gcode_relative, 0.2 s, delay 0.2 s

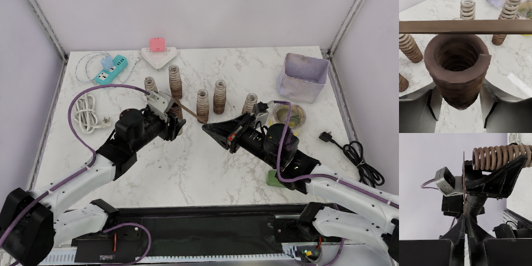R 205 0 287, 62 78 -3, -2 -2 -100, 3. L 298 99 189, 76 -62 -21, -63 -77 0, 47. Camera -184 15 936, 49 1 -87, 2 -100 -1

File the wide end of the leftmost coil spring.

T1 G91 G1 X0.2 Y0.5 Z1.0 A0.0 B0.0 C0.0 S0.0
T2 G91 G1 X0.0 Y0.0 Z0.0 A0.0 B0.0 C0.0 S2.6
